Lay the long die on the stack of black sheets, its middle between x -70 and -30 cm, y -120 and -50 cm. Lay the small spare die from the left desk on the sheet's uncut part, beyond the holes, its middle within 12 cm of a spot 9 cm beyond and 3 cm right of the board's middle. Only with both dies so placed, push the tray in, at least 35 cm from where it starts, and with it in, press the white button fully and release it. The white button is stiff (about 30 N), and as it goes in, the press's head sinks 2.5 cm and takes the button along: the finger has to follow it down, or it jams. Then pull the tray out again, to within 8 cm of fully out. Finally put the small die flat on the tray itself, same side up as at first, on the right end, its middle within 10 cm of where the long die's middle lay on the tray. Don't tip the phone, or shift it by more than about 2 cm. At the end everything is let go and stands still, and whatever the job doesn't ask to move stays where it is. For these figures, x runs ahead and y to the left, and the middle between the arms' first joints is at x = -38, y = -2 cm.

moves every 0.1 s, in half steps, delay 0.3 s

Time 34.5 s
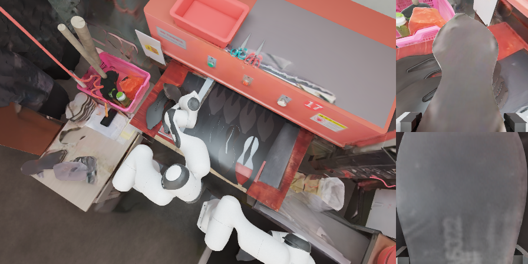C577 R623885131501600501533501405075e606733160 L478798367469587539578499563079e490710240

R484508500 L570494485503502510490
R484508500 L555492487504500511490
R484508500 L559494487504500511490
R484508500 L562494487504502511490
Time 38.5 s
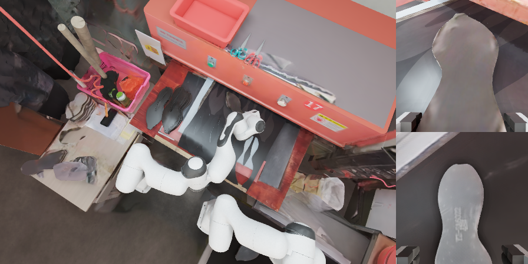C577 R623854132501600499536498407077e600707177 L575821353477583551594505534079e502743250

R480414521 L492502507503492505490
R480416525 L492502507503492505490
R479422524 L492502507502492503490
R480424521 L491502505502494503490
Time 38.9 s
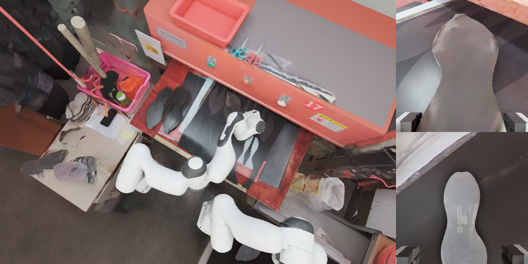C577 R624842133501600499536498407077e595697184 L575821353477583551594505534079e502743251

R480430521 L493502504
R480440521 L492502502
R480452521 L492502502
R480460518 L492502502
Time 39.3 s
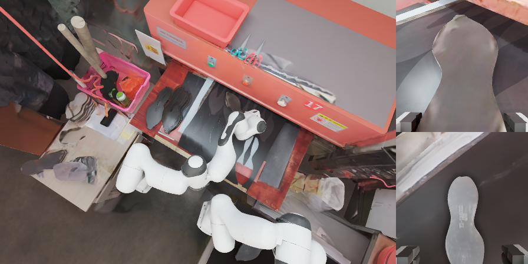C577 R624832134500600499536499407077e588690188 L575821354475582551593506537079e502744252

R481468515 L492502502
R483470514 L492502502
R482472513 L492502502
R483472514 L494502501
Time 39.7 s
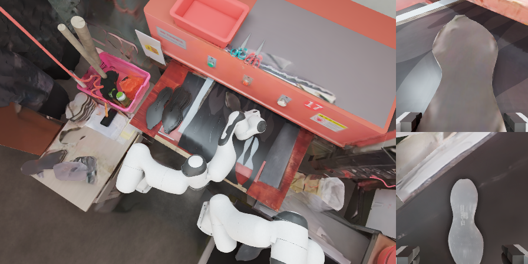C577 R623827135501600499536499407077e583686191 L575821354474582551593506537079e502744252

R485476513 L494502501
R485482513 L494502501
R484488512 L494502501
R484492512 L496502500
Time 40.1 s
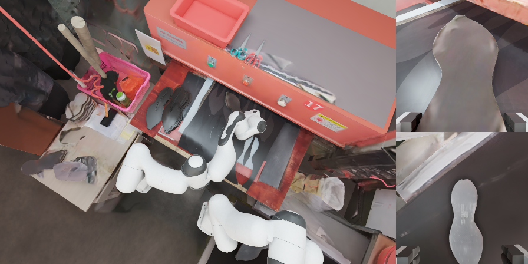C577 R623824135500600499536499407077e581684191 L575821354474582551593506537079e502744252

R483494510 L496500500
R487494510 L496500500
R491494505 L496500500
R497494502
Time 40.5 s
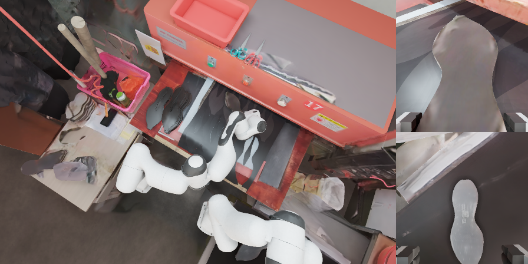C577 R622823136500600500535500406077e579682191 L575821354473582551592506538079e502744252

hold
hold
R502502496
R502504496
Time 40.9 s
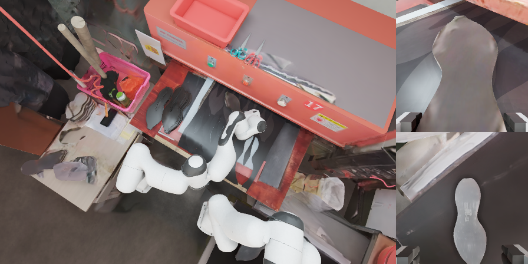C577 R621822137500600500534501406077e577681191 L575821354473582551592507538079e502744252

R502504496
R502504496
R502504496
R502504496
R502504496
R502504496
R502504496
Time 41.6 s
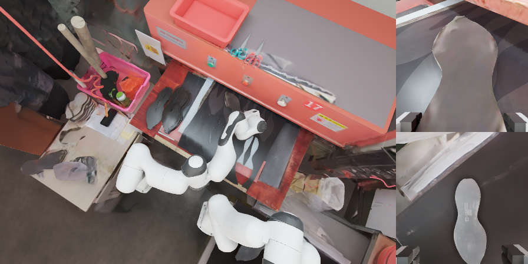C577 R621822137500600501534501406077e577681191 L574821354473581552592507538079e502744252

R502504496
R502502496 L502500496
R502502496 L502500496
L502500496
L502500496
L502500496
L502500496
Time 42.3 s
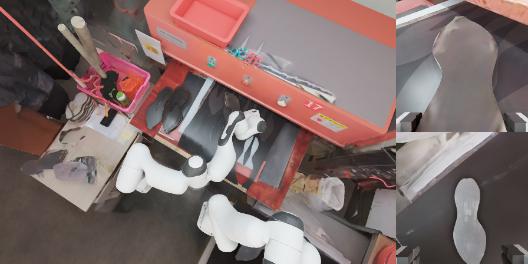C577 R621822137500600500534500406077e577681191 L574821354473581552592507538079e502744252

L502500496
R503488529501498497500 L502500496499502498514
R507478556502496496500 L502500496
R508466583501494495493 L502500496
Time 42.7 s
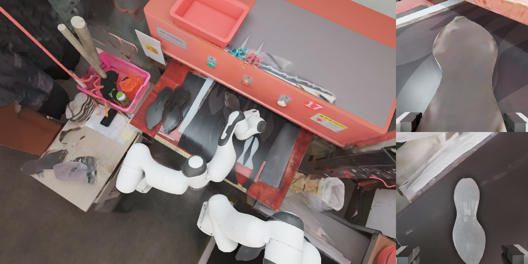C577 R621822136500600500535500406077e577681191 L574821354473581552592507538079e502744252

R507456600503492494493 L503500498
R500450608505492493500 L503500498
R492458587507494492505 L503500498
R490458587508494491496 L507498489
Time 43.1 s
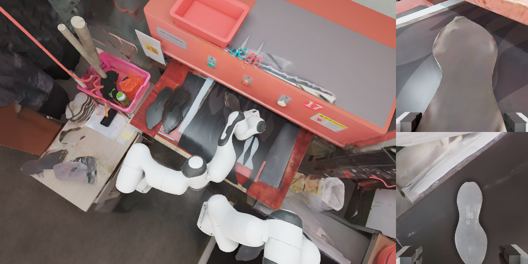C577 R624820144500600499538499407065e574680193 L574821354473581552592507538079e502744252

R488458588509494492495 L510496481
R490454596509494492500 L513496470
R490462584509496492500 L514494471
R489462589511496491500 L515484466
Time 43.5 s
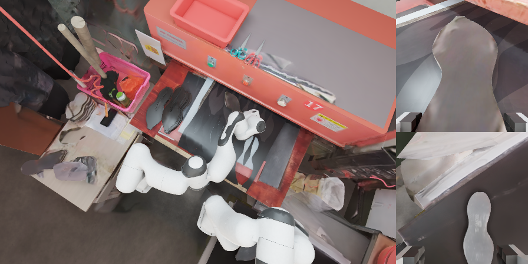C577 R626816154502600499541498409065e567676194 L574821354473581552592506538079e502744251

R488462592511494491500 L517472465
R489460601511494491500 L518462460
R488466588511496491500 L515464466
R488466592512494493492 L501452465496494498500
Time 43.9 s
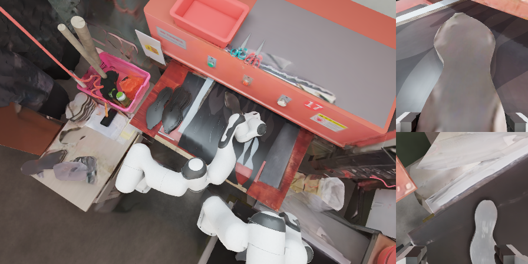C577 R628810166505600500545498411063e557672191 L575821350474581553593507536079e502744248

R488466592510494494492 L485442465495492496500
R488462599510492494500 L472432463495490496500
R486470580510494497505 L474440467494492497500
R482468577510494497495 L454456471491490496500e479430471
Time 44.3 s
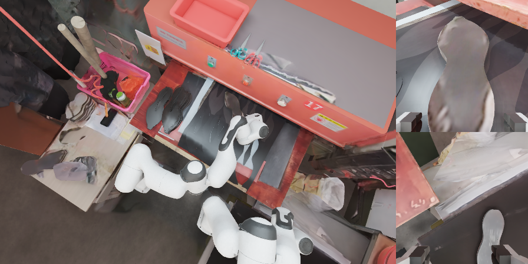C577 R629806178509600502548498413051e549671187 L576815346475581552593506536079e501740245

R481468580510494497495 L431472480488490495500
R480464590510492497500 L412480488487490494500
R478470575509494499500 L429484492491494492500
R478470575509494499500 L429484488490494490500
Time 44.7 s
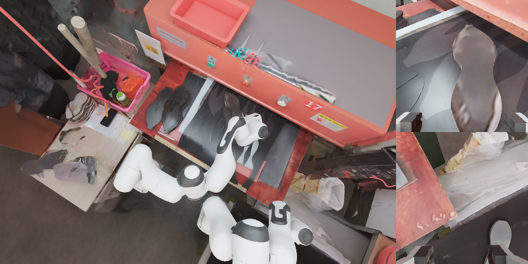C577 R631802190512599505552498414047e544670186 L570809342474583549591505540079e498733239

R479470579509494499500 L426484483489494488500
R479468593509492499500 L417482481489492488500
R477474580507492500500 L434484482490494490500
R476474583509492499492e470502476 L436486472489494488494
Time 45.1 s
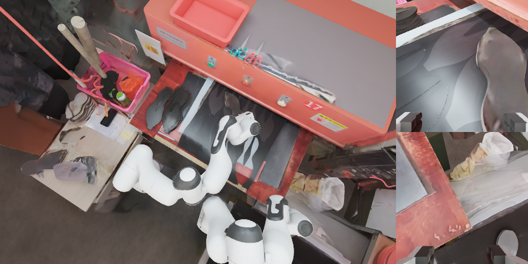C577 R631798200515599508554498416050e541670186 L559807343474585545590504544079e496726236

R477474585509494499492e474502475 L437488462488492486494
R478470594509492499500 L429488453487490485500
R479474576509494499500 L444488458489492488500e456430488
R482474577508494498495 L450492448489492488493e452428488
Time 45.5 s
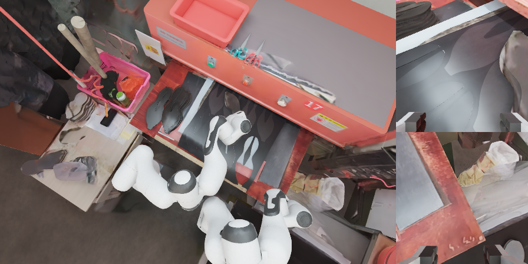C577 R631794213518598511558499419037e539670186 L546806340476589539587502549070e491718232

R486474580508494498495 L454494436488490486493
R486472591510492497500 L453496426488486484500
R488476576508494498500 L466494437491486484500
R487476579508494498500 L473498428491486484489
